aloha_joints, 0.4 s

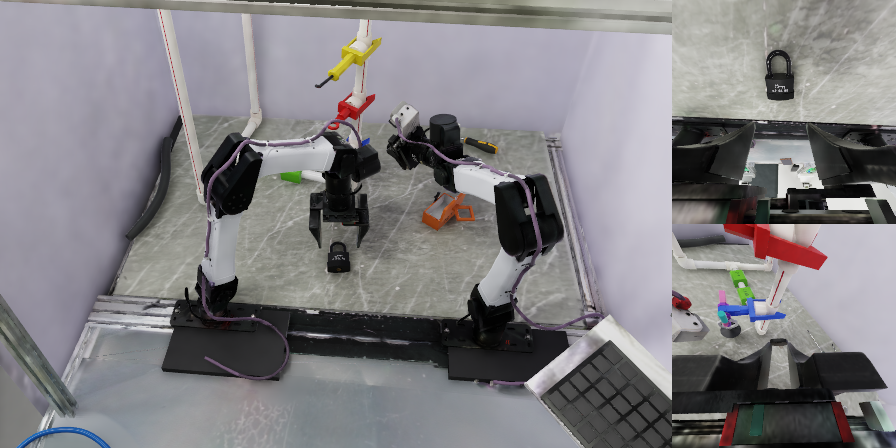R joints 25 81 51 15 -20 -26, 382 -77 224, 67 70 -24, 73 -59 34, 26. L joints -51 104 83 -69 -1 -57, 176 38 105, 2 0 -100, 9 -100 1, 83. Camera -740 -45 1165, 67 7 -74, 9 -100 -1
[-0.896, 1.814, 1.451, -1.200, -0.016, -0.990, 0.95, 0.439, 1.416, 0.886, 0.266, -0.354, -0.451, 0.30]

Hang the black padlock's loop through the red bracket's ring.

[-0.895, 1.836, 1.374, -1.124, -0.002, -1.010, 0.93, 0.435, 1.421, 0.885, 0.278, -0.369, -0.452, 0.00]
